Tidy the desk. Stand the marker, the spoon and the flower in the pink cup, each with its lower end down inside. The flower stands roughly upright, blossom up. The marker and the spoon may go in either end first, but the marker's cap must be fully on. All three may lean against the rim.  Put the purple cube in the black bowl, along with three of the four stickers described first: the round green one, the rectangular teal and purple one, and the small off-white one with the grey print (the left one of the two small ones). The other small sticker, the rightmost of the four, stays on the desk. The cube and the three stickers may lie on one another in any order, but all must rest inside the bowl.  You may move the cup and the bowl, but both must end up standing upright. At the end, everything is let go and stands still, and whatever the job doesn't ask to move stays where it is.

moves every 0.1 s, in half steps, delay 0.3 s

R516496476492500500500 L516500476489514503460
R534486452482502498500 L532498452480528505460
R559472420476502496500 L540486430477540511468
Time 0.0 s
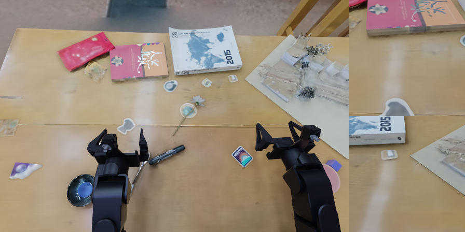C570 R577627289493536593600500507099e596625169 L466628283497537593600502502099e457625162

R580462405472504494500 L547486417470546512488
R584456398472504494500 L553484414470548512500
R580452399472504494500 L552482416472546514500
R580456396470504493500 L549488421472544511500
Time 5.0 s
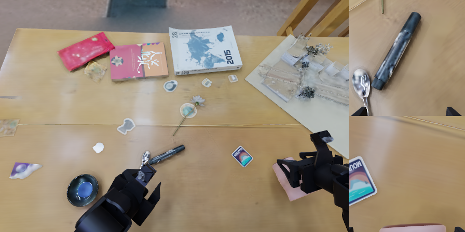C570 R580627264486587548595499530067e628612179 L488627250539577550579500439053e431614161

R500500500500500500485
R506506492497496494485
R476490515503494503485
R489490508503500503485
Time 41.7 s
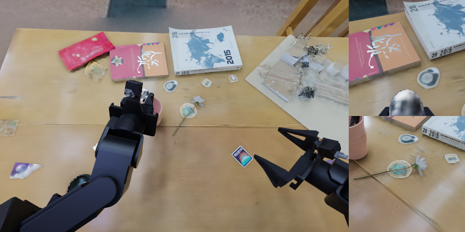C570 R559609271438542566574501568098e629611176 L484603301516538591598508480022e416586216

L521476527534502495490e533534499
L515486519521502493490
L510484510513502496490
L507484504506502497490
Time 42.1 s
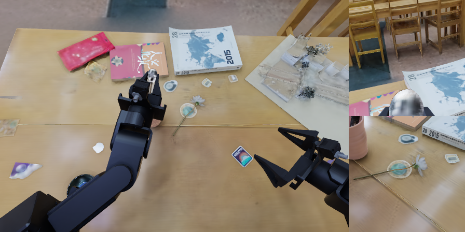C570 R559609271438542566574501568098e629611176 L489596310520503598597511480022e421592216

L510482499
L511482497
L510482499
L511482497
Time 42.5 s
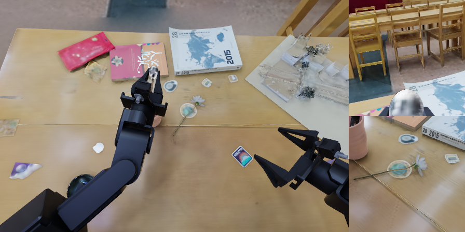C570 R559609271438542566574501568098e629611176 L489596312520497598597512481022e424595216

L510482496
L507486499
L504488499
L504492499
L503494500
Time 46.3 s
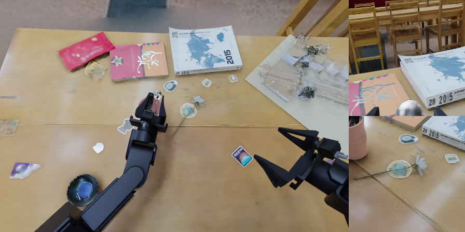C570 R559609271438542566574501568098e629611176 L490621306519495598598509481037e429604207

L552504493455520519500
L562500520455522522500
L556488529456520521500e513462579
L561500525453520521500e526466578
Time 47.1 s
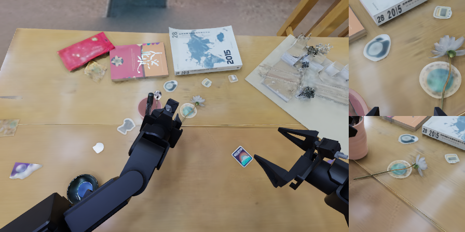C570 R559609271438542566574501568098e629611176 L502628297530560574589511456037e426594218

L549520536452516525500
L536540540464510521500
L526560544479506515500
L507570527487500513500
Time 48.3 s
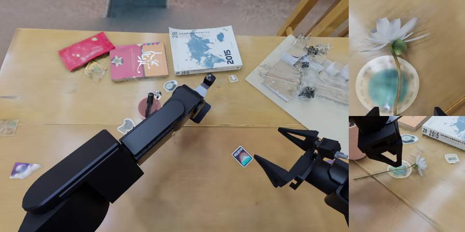C570 R559609271438542566574501568098e629611176 L520644307521594527578500438037e451585243

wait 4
L503518509
L505538517
L506550514
L503550509
L501546504
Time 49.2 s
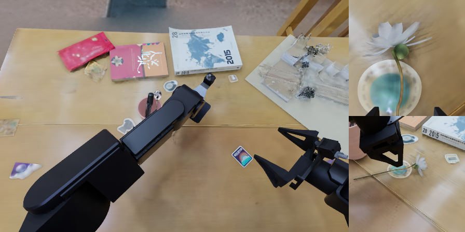C570 R559609271438542566574501568098e629611176 L520646308522593528578500437037e452585244

L501544501
L501532496496502504492
L500520492496502504492
L500512494499502501485
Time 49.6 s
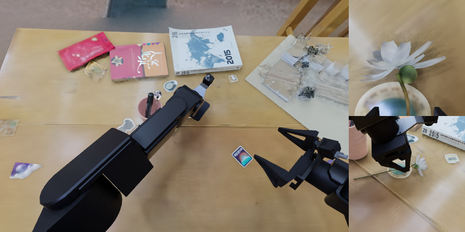C570 R559609271438542566574501568098e629611176 L521652312523593528579500438037e457586245

L503508494499502501485
L501508493499500501485
L504508493500500503489
L504506493499502501492
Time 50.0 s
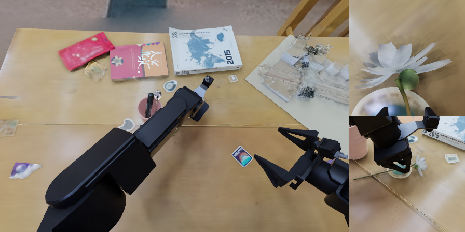C570 R559609271438542566574501568098e629611176 L521655312522594527578500438020e459586245

L506504494500502500495
hold
L500502497
L499504496
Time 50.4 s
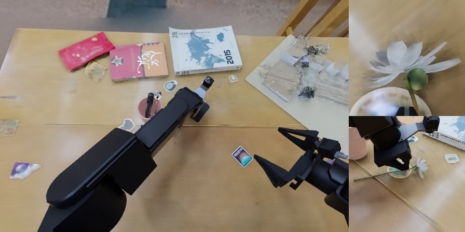C570 R559609271438542566574501568098e629611176 L522655311521594527578500438003e459586245

L497504497
L497504497
L497502500
L497502500
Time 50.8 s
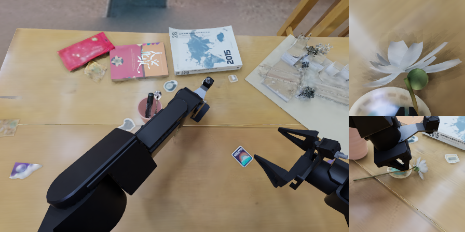C570 R559609271438542566574501568098e629611176 L522655311521594527578500438003e459586245

hold
L499472499
L497444500
L497410506510498493498
L480388514518492490498
L462374512536484485498
L456370507550480479498
L455382480548480475498
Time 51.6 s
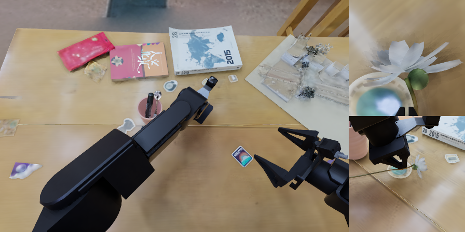C570 R559609271438542566574501568098e629611176 L522648308520594528579501439003e455586244

L452392468547480476498e429542424
L451392470550480474498e441542423
L448394473550476471498
L437406475548476478498
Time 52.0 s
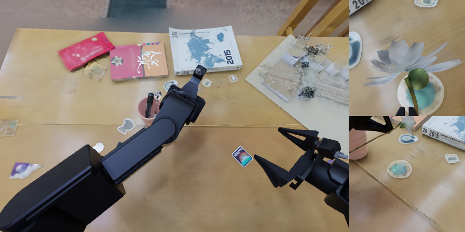C570 R559609271438542566574501568098e629611176 L512627308522578558589509454003e440589235

L437412478548476478498
L434426481548474478498
L434438484547474479498
L431450492547472479498
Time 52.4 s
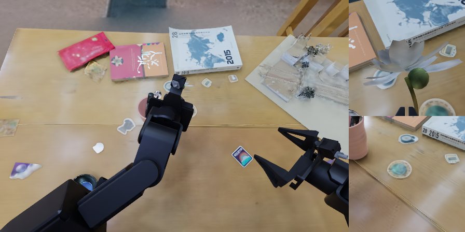C570 R559609271438542566574501568098e629611176 L503610303521549585596506473003e432597221

L429458496547472479498
L432470499544472479498
L438482502543472478498
L445494504538474479498e550550448
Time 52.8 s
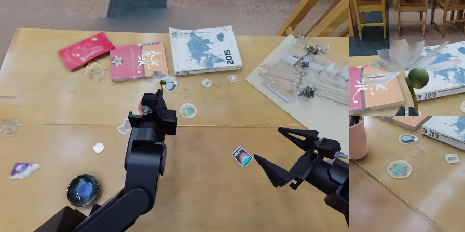C570 R559609271438542566574501568098e629611176 L491599300510512599600498490003e430605208

L446504505533476482498e551544455
L456508504524480485498
L466508508514484489498
L477500508507490493498
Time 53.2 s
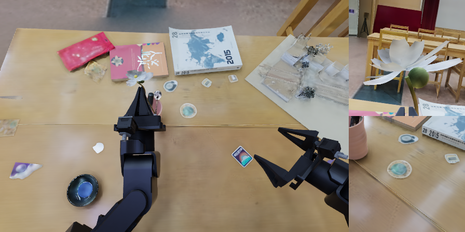C570 R559609271438542566574501568098e629611176 L481593298494479598599485503003e435613197

L486500508501496496498
L489496506
L489498506
L487496507
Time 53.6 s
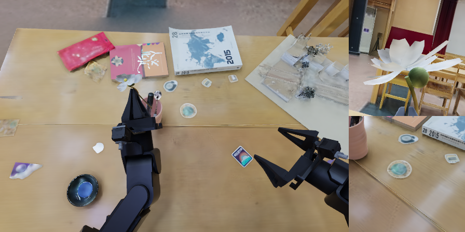C570 R559609271438542566574501568098e629611176 L478595298485470594597479509003e441617194

L487496507
L491496506
L497494503
L500496503
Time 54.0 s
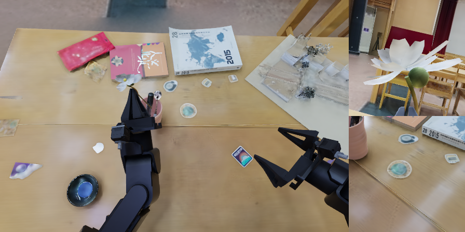C570 R559609271438542566574501568098e629611176 L477595298485471594597478509003e441617194

L500496503
hold
L499496501
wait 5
L501522501
L504548501
L504578501
L506592497493498501498
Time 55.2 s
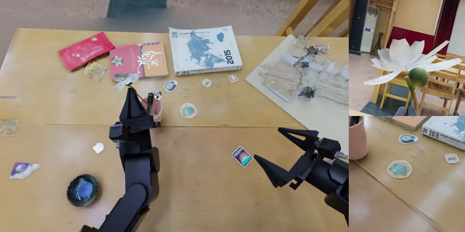C570 R559609271438542566574501568098e629611176 L476595299484469594597477509003e441617194

L503590494493498501498
L503578494493498501498
L500566494493498501498
L503562494
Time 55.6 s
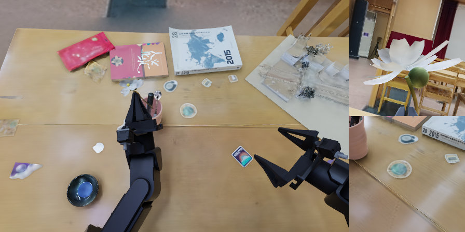C570 R559609271438542566574501568098e629611176 L478604300484467593597477508003e444618193

L501560493
L501556493
L500542492
L500528492
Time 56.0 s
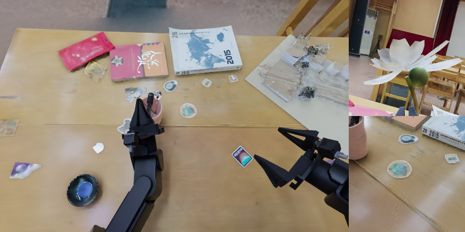C570 R559609271438542566574501568098e629611176 L478613300484468593597477509003e446619192

L502526490496500501526
L502526490496500501526
L502526490494500500520
L503518492
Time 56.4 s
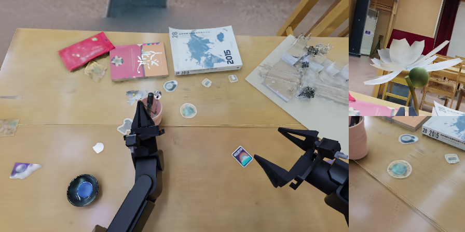C570 R559609271438542566574501568098e629611176 L478616300484467593597478509008e447620192

L503516492
L501512493
L501508496
L501504499
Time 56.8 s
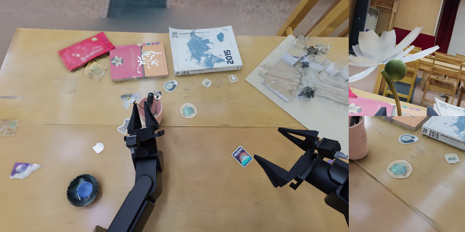C570 R559609271438542566574501568098e629611176 L478618300484469594597478510027e447620191

hold
hold
hold
L506510469
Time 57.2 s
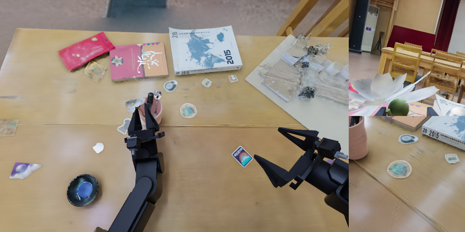C570 R559609271438542566574501568098e629611176 L478619299484470594597478510027e447620190

L512520438
L509528410493500499540
L505518402487500498540
L480506399470496495540
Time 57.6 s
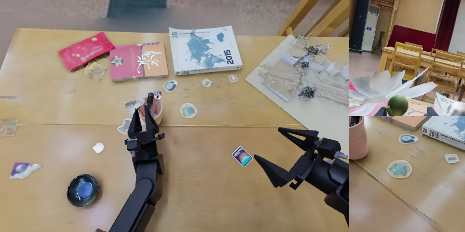C570 R559609271438542566574501568098e629611176 L478622296483470594597478511027e447621188

L451502396452494491540
L436486395452492491528
L440476399452492491513e441466423
L444482403451494490500e443462441
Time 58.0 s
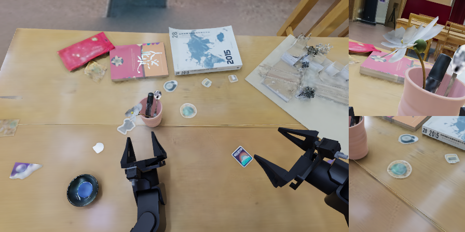C570 R559609271438542566574501568098e629611176 L476631277477493597595477521079e445621171

L437486402451490487500
L427484406451490492500
L436482409451494492500
L443490408449496491500
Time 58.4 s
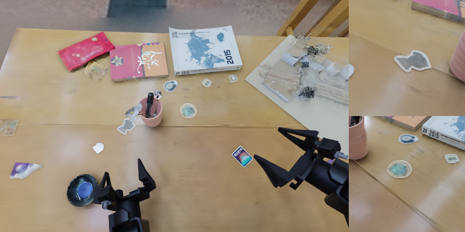C570 R559609271438542566574501568098e629611176 L462636252470542585590483540099e432614157

L443496408448494492500e427438491
L447516446462496495500e459458476
L445542475473494496500
L445536507490496504500
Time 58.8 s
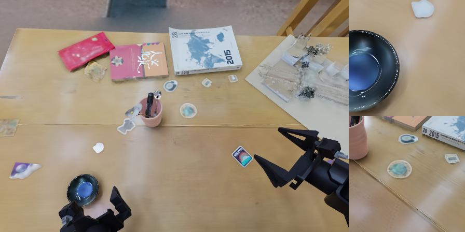C570 R559609271438542566574501568098e629611176 L450637235469572562586494550099e420605155

L456530521499498507500
L474516511
L487504504e506504494
L497496506
